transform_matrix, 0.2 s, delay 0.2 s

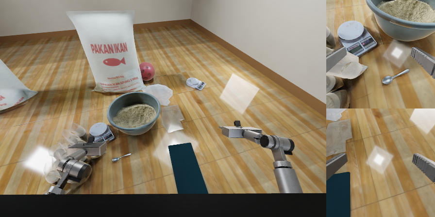R 654 -390 295, 73 2 -68, -1 -100 -4, 92. L 595 387 247, 75 0 -67, 1 -100 1, 92. Base. Head 0 45. Camera 141 -1 990, 70 1 -72, 0 -100 -1
right matrix: 0.685 -0.010 0.729 0.654 -0.037 -0.999 0.021 -0.390 0.728 -0.041 -0.684 0.295; gripper: 0.092
left matrix: 0.666 0.014 0.746 0.595 0.018 -1.000 0.004 0.387 0.745 0.011 -0.666 0.247; gripper: 0.092
base: 0.000 0.000 0.000
head: 0.000 0.781

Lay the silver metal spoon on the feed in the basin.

right matrix: 0.685 -0.010 0.729 0.653 -0.037 -0.999 0.021 -0.390 0.728 -0.041 -0.684 0.295
left matrix: 0.666 0.013 0.746 0.595 0.017 -1.000 0.003 0.387 0.746 0.011 -0.666 0.247
base: 0.018 0.009 -0.030
